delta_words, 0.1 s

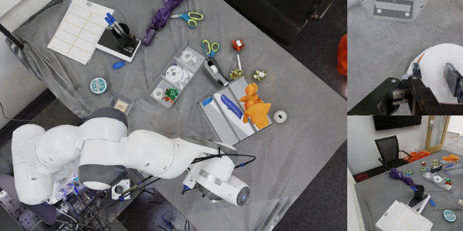R 78 1271 83, -45 82 35, 54 -7 84, 36. Camera 1351, 0 97 23, 100 0 0

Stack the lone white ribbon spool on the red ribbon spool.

R down 6 near 1 tipaway 0 close 36
